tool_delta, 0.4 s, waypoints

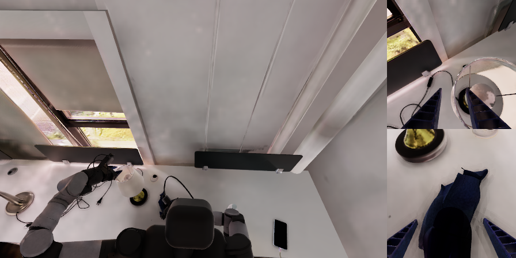R -195 1264 411, -59 70 41, 64 10 76, 103. L -455 922 518, 34 67 66, 84 10 -53, 40. Camera 1293, 0 73 68, 100 0 0

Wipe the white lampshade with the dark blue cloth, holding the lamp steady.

R497499504500500500496 L498501507500500500495
